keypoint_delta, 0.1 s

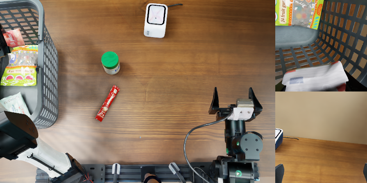R 297 704 219, 7 -1 100, 98 -17 -7, 101. L -409 638 362, 1 89 45, -21 -44 87, 46. Camera 904, -1 95 30, 100 1 0

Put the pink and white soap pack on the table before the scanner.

R500500500 L540441480508483517496492530
